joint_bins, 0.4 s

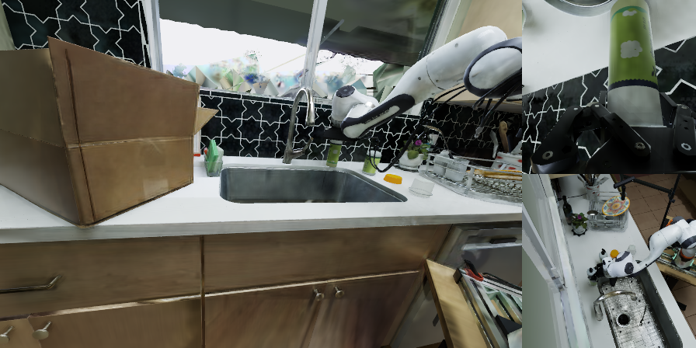R joints -27 32 -14 -83 -45 143 76, 576 604 388, 74 10 -67, -13 99 0, 69. Camera -515 418 510, 81 49 -33, 54 -83 10

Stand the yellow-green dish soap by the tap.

140 102 128 109 125 115 130 254
